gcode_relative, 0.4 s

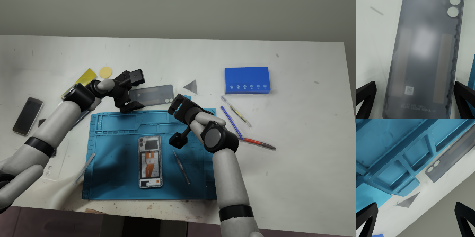R 537 -237 58, 57 36 -74, 24 79 57, 90. L 591 -57 13, 19 -49 -85, -94 -35 -1, 89. Camera 277 -301 760, 30 12 -95, 9 -99 -9

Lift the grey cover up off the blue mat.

T1 G91 G1 X0.0 Y0.0 Z0.0 A0.0 B0.0 C0.0 S89.6
T2 G91 G1 X0.7 Y0.0 Z-2.8 A0.0 B0.0 C0.0 S90.0
